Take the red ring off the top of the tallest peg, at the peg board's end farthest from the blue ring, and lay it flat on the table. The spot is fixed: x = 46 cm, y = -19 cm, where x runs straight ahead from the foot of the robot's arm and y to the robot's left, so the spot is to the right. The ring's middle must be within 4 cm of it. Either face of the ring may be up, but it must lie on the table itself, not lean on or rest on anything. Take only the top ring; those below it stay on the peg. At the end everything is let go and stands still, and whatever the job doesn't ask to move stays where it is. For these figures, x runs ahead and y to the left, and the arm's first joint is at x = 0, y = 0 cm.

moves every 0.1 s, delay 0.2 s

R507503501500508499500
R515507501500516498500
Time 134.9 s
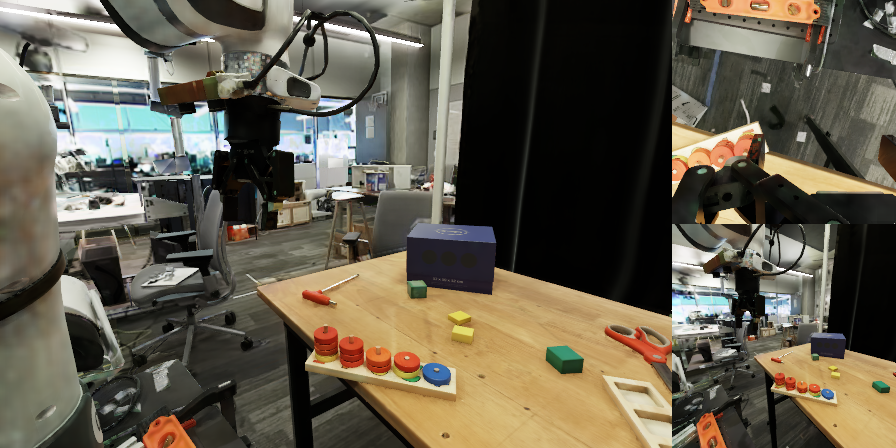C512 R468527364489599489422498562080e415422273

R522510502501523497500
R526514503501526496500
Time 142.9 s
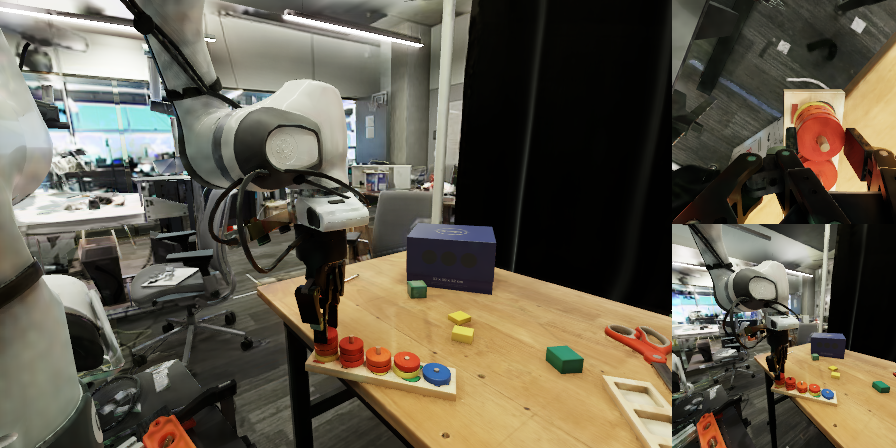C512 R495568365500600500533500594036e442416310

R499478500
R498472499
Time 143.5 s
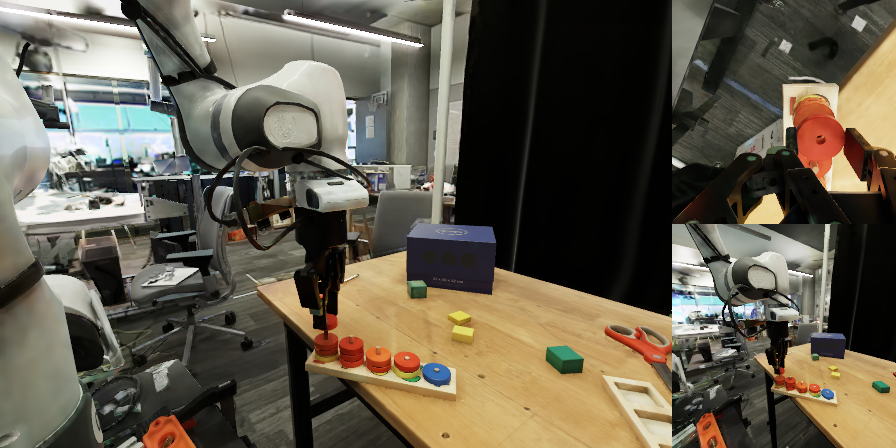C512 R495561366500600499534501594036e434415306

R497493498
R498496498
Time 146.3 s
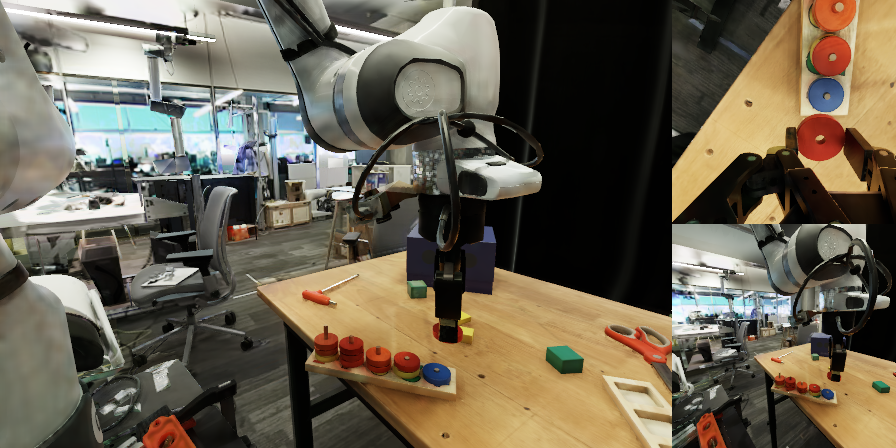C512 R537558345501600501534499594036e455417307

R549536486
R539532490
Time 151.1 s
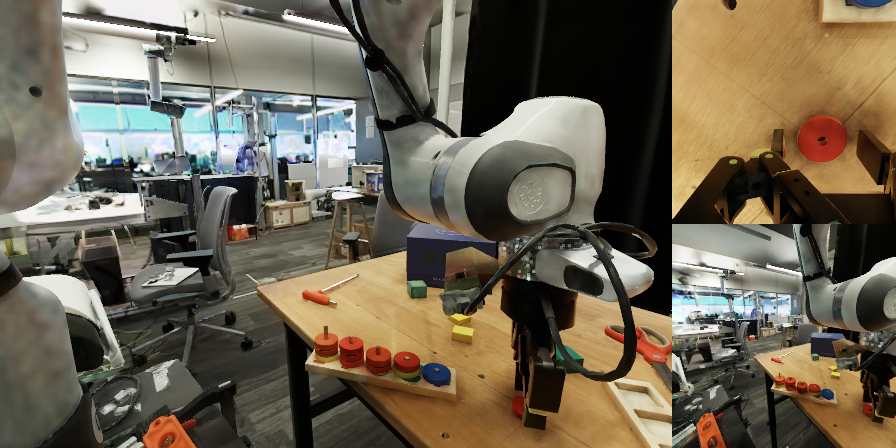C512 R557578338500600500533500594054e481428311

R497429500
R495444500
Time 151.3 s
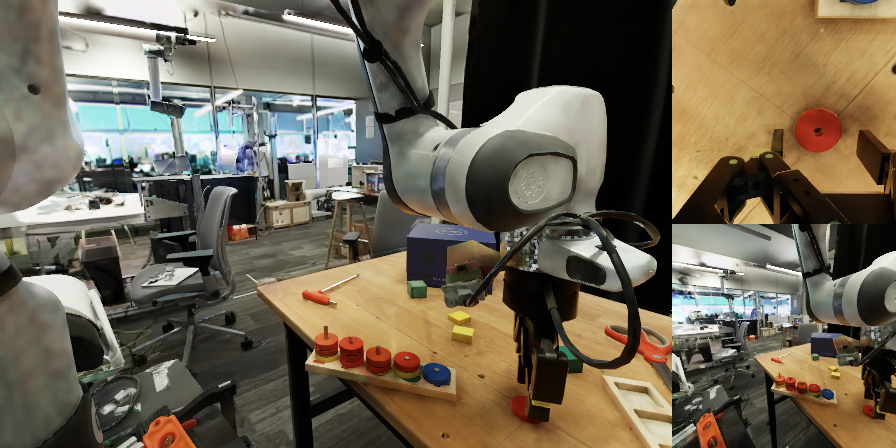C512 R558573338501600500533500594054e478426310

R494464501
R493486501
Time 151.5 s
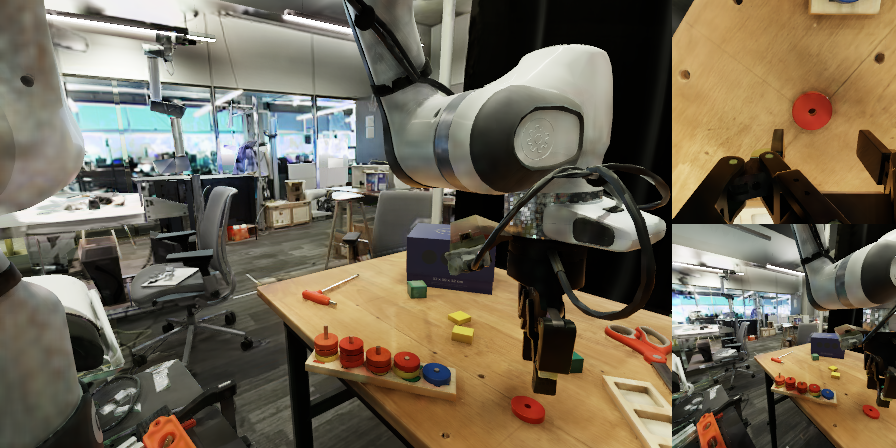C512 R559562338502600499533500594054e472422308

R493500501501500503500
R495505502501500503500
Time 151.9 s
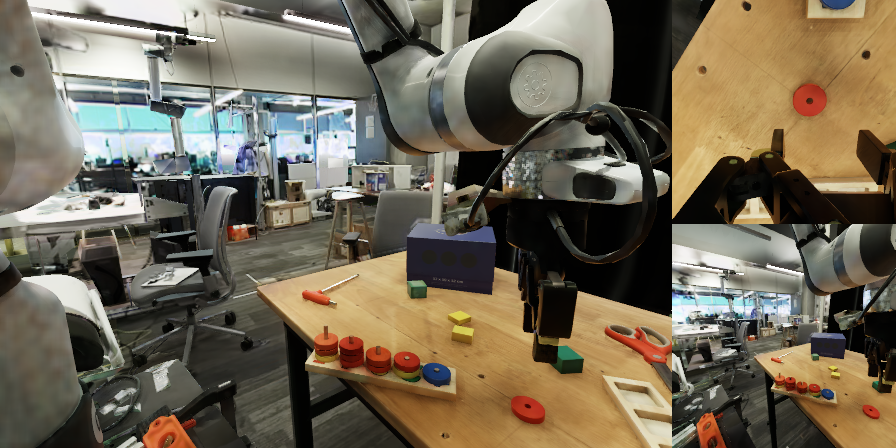C512 R557558338502600499534500594054e467420307

R502501502
R503501502
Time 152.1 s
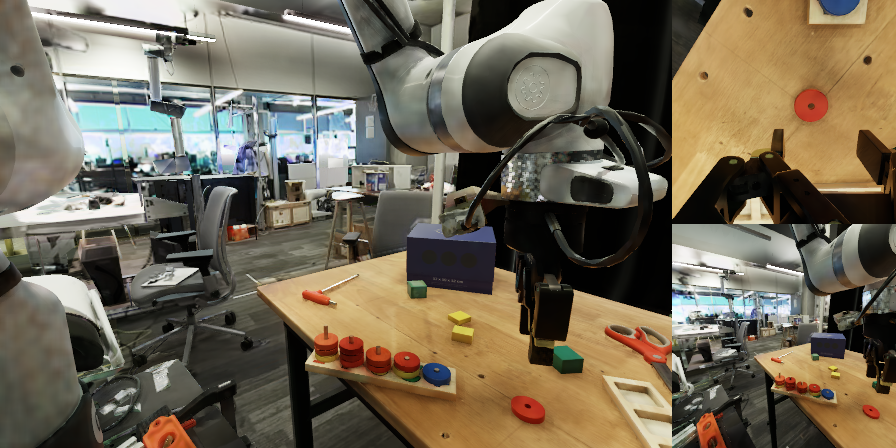C512 R556558338501600500534500594054e467420307

R504500502
R504500502
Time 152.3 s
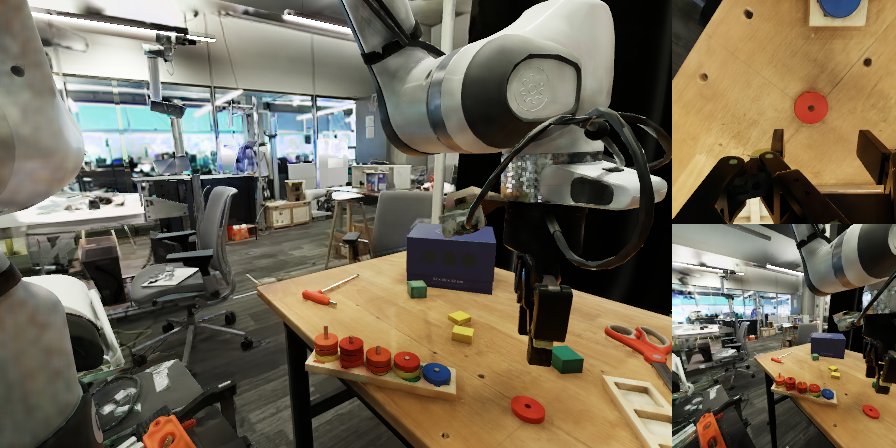C512 R556558338500600500533500594054e467420307

R504499502
R503499501
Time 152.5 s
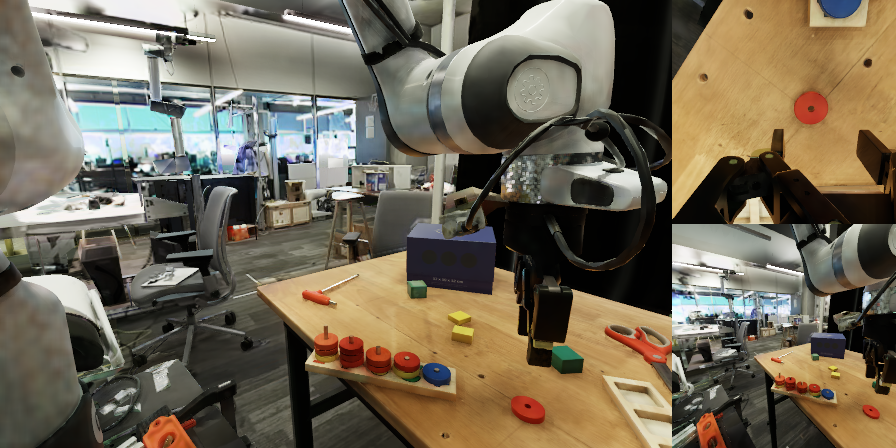C512 R556559338500600500533500594054e467421307

hold
hold
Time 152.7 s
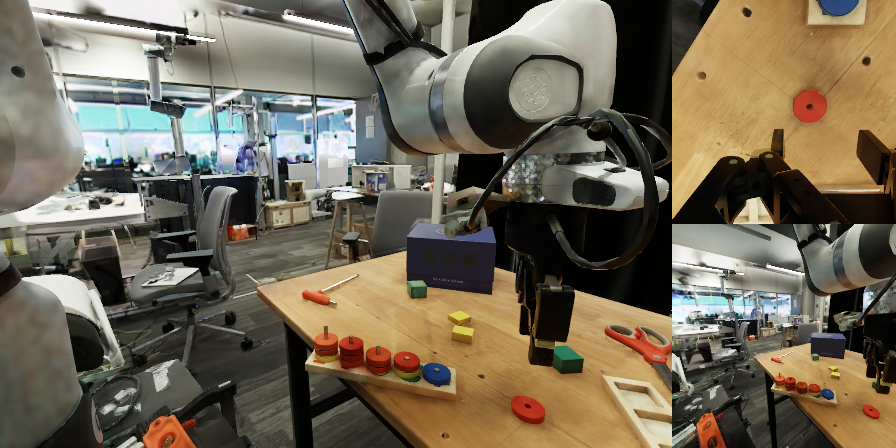C512 R557558338500600500533500594054e468421307

hold
hold
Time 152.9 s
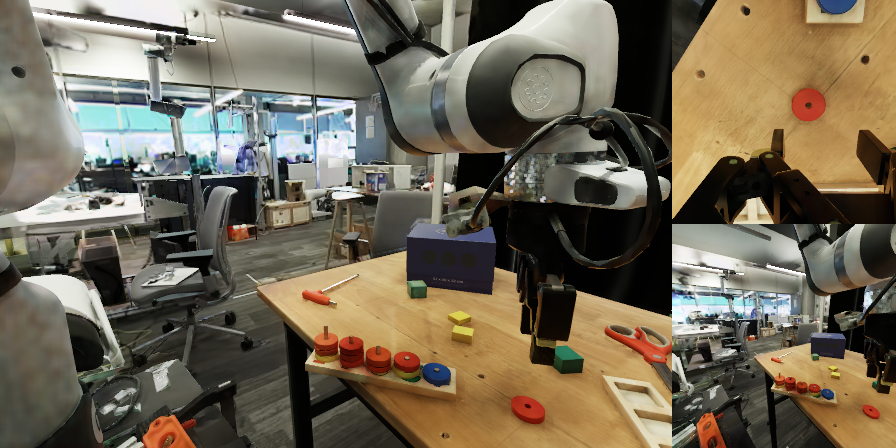C512 R557558338500600500533500594054e468421307

hold
hold
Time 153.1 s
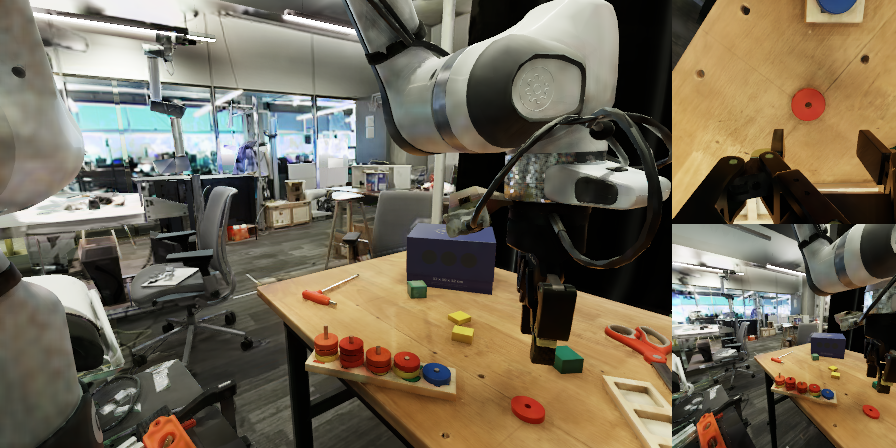C512 R557558338500600500533500594054e468421307

hold
hold
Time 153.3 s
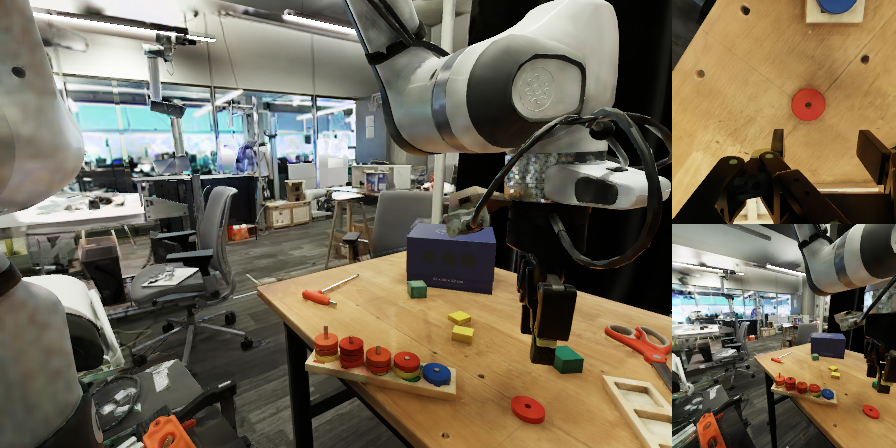C512 R557558338500600500533500594054e468421307

hold
hold
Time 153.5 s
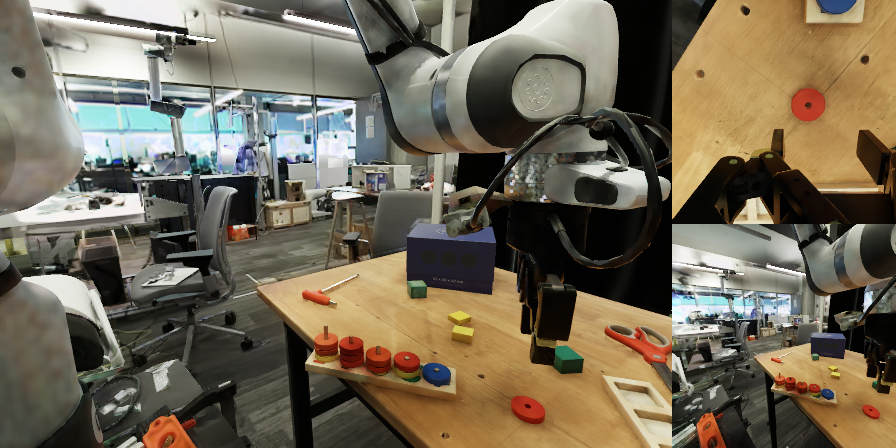C512 R557558338500600500533500594054e468421307

hold
hold
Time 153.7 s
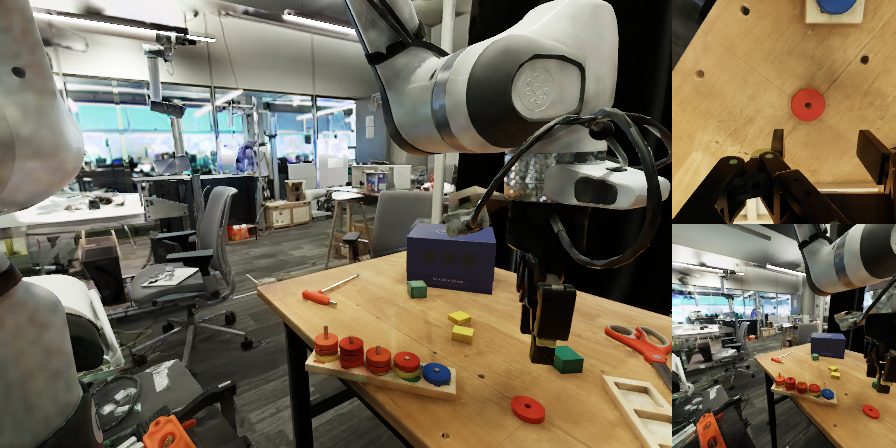C512 R557558338500600500533500594054e468421308

hold
hold
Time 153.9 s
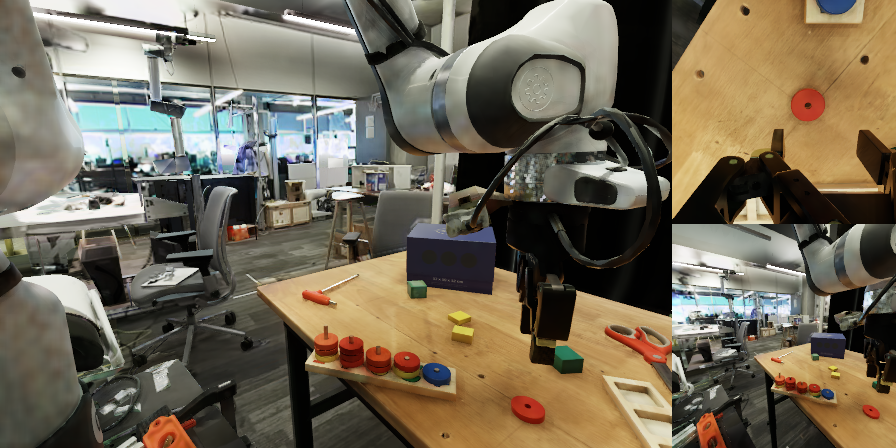C512 R557558338500600500533500594054e468421308

hold
hold
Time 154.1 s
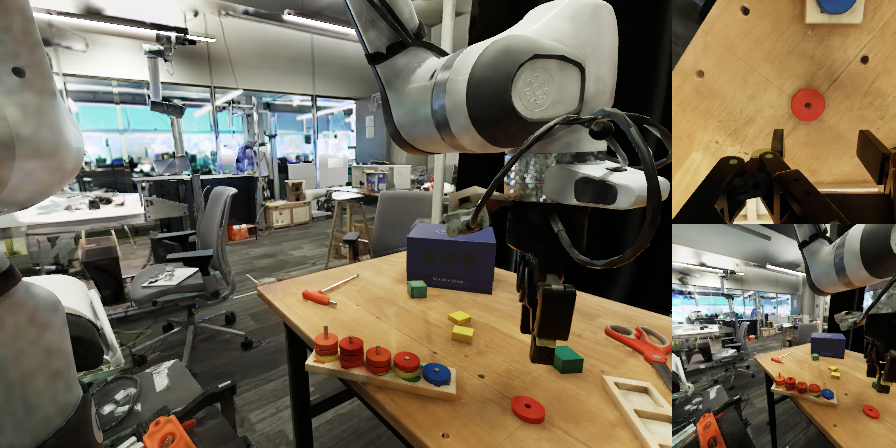C512 R557558338500600500533500594054e468421308

done
